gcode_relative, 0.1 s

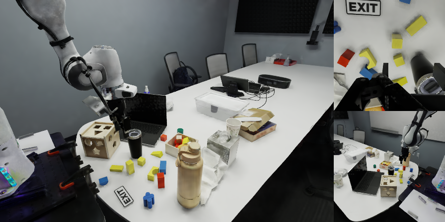R 381 -41 222, 5 -1 -100, -2 100 -1, 68. Camera 118 -656 629, 58 69 -44, 76 -64 -2

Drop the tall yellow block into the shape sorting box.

G91 G1 X-0.2 Y-1.1 Z-14.7 A0.0 B0.5 C-0.3 S60.9
